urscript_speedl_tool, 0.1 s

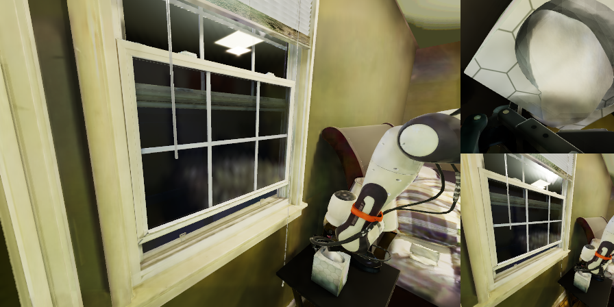R 447 612 744, 4 96 29, -100 2 7, 83. Camera 711, 0 20 98, 100 -1 0

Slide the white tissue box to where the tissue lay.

speedl(in_tool([0.142, -0.008, -0.046, -0.02, 0.00, 0.00]), a=5)
rq_move(0)
